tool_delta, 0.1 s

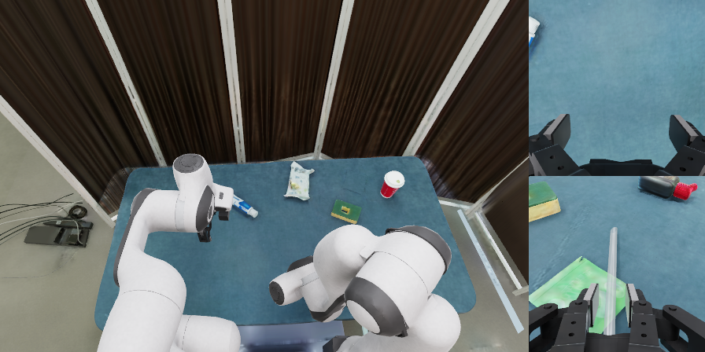R 246 1167 374, 67 61 43, 54 0 -84, 25. L -179 927 429, 0 100 -2, -6 -2 -100, 85. Camera 1224, -1 83 55, 100 1 0

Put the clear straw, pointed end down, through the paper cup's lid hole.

R489498516500498500501
